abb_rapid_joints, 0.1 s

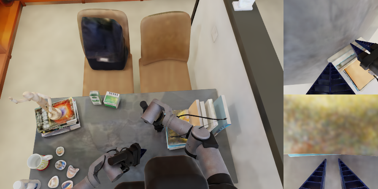R joints -71 -13 61 -50 -51 88 52, 411 -82 23, -1 -29 -96, -100 0 0, 29. L joints -4 44 -39 -129 34 49 -35, 263 29 76, 36 -57 -74, 85 -12 51, 0. Camera 80 57 1268, 41 -2 -91, -6 -100 0
T_ROB_R: MoveAbsJ [-70.5,-12.6,61.1,-50.4,-51.1,87.9,52.0], vmax, fine, tool0;
T_ROB_R: g_MoveTo 28.9;
T_ROB_L: MoveAbsJ [-3.8,44.4,-39.4,-129.0,33.9,49.0,-34.5], vmax, fine, tool0;
T_ROB_L: g_MoveTo 0.0;

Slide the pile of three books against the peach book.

T_ROB_R: g_MoveTo 29.7;
T_ROB_L: MoveAbsJ [-2.5,35.8,-47.2,-124.5,21.9,44.8,-29.4], vmax, fine, tool0;
